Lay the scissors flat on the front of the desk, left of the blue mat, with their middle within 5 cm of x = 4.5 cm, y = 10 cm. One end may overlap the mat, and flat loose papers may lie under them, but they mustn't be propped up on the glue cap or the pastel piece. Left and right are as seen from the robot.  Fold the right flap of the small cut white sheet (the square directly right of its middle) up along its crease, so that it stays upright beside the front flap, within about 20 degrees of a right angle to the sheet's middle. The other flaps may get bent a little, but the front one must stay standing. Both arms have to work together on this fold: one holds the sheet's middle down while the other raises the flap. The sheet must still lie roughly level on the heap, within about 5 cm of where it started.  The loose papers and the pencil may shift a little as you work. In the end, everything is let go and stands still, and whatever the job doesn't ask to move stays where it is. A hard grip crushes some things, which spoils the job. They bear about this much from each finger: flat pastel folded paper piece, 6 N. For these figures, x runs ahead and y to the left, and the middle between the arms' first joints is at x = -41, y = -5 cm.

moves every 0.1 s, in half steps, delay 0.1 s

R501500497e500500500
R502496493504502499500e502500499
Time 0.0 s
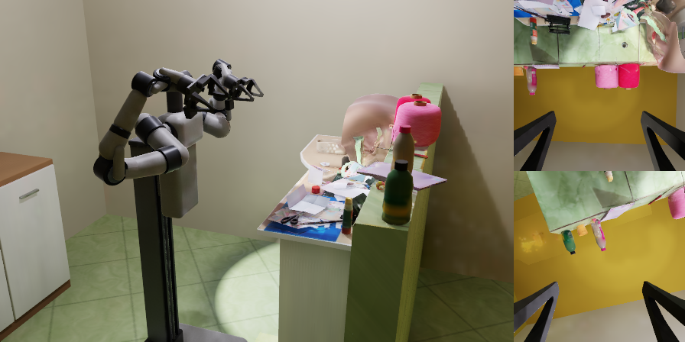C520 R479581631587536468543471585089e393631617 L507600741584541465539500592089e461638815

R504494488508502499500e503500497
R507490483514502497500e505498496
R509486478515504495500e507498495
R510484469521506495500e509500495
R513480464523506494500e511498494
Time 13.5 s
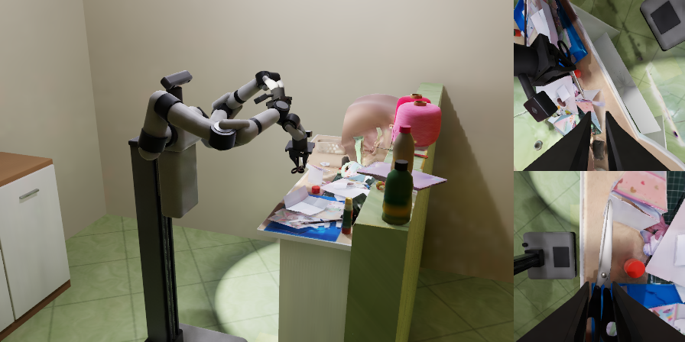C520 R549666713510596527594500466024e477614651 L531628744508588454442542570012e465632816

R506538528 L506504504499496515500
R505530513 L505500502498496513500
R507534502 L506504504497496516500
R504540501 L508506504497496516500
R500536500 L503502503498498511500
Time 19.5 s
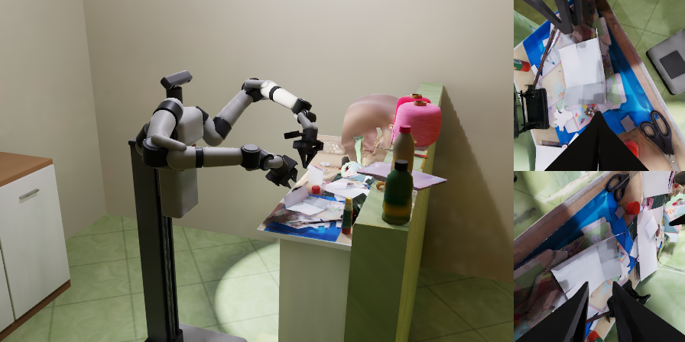C520 R536659657543573553560433544023e430615612 L550655682484583447436532570000e502600779

R495512462499484485500 L506532445
R498510475500492494500 L503518467
R500508489500494494500 L501514472e507494472
R502506495501490491500 L504510471e508494469
R501510491499492492500 L505514473
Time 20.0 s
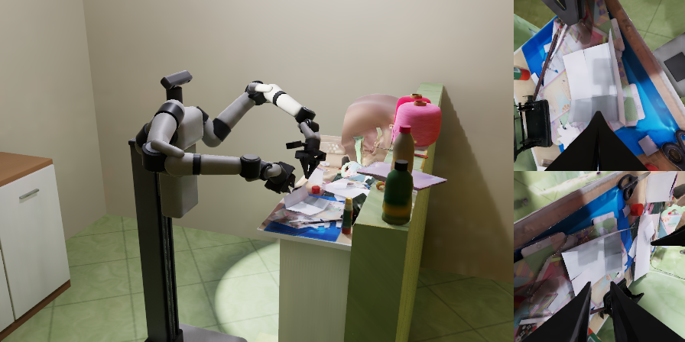C520 R535662651544570557549428550020e430618612 L551661674483583447436531571000e506601771

R501510491500494494500 L504508475
R501504496500494494500 L505506479
R502502495 L502506482
R501502497501496496500 L502504482
R502502495501496496500 L503504484
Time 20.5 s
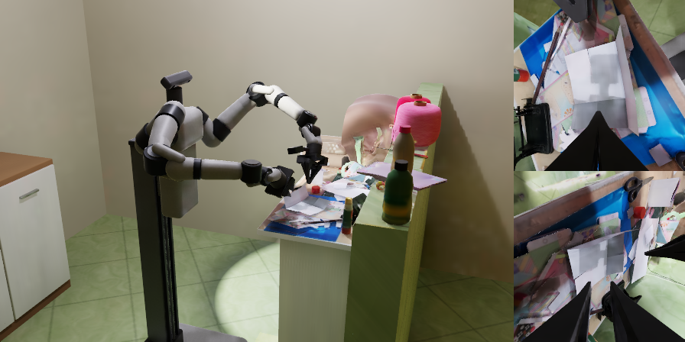C520 R535664650544568559543427552020e431621612 L552663670483584448437532571000e507602766

R502504495501498497500 L500502483
R502502495501498496500 L501502485496502499500
L502500487
L501498491
L500498494
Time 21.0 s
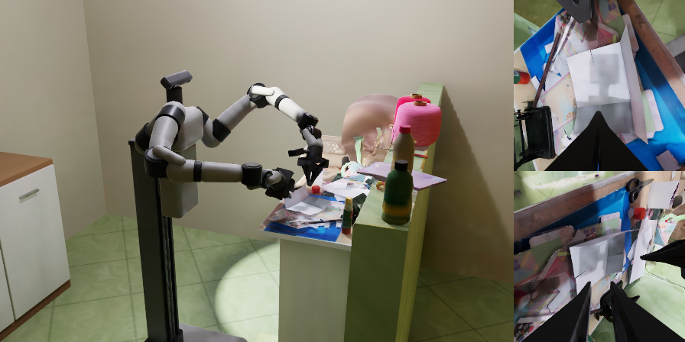C520 R535665649545567560541426553020e432622612 L552665668483583448437532571000e508602764

L500496494
L500496494
L501496496
hold
hold
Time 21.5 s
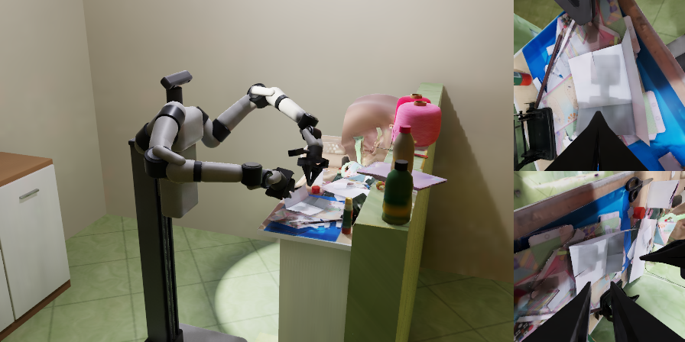C520 R535664649545567560541425553020e432623612 L552664668483583446437533571000e508603763

hold
R501522502 L495528493
R501540504 L492552490500502500500
R499540504 L487556494
R501532504 L492546496
R503528503 L497538499
R503524503 L497534497
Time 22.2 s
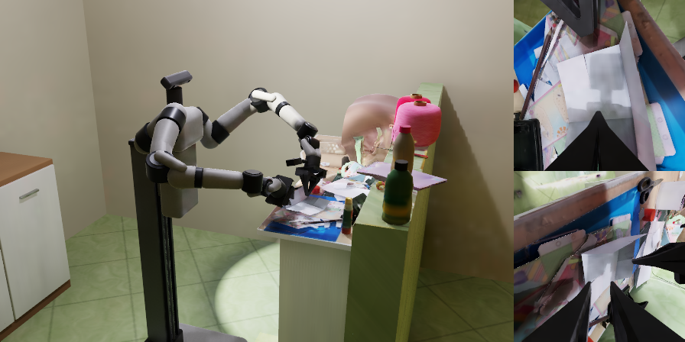C520 R536672650545567560540425553020e432627612 L550674665482582445438534571000e509608762

R503524501 L497532499503502501500
R504516499 L498526501
R504512501 L497522503
R504510499 L498518505
R502510499 L502516506
